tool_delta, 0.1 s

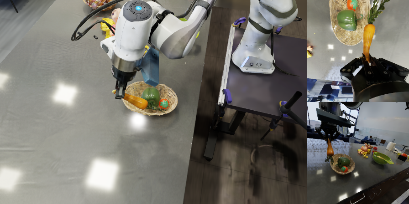R -115 643 481, -24 97 1, -2 1 -100, 17. Camera 805, 1 82 57, 100 -1 0

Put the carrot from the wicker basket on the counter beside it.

R500503501499504501483
